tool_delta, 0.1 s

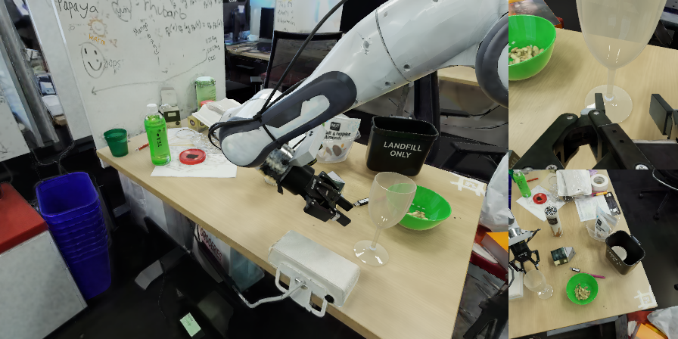R 217 423 496, 82 48 -31, -37 1 -93, 49. Camera 527, 1 53 85, 100 -2 0

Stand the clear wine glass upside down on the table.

R495495498503503498501
